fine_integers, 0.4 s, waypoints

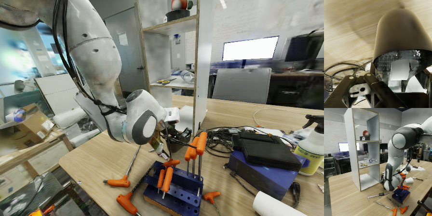R 623 -65 81, 51 -22 -83, 40 92 0, 59. Camera 203 -278 479, 73 53 -42, 55 -83 -8
62274,-6534,8052,5201,25118,-1608,5856

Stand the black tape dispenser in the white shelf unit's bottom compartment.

76556,2026,8736,2341,24664,-675,1883
